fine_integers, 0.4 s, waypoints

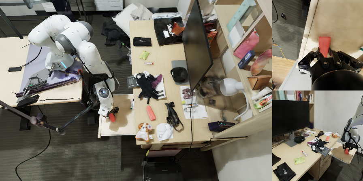R 343 -454 -59, 2 -12 -99, 96 29 -2, 39. Camera 475 -904 1275, 6 44 -90, 99 -10 1
34309,-45447,-5894,18127,24532,-1295,3893

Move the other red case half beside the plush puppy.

36198,-45682,194,18461,24109,-1215,0
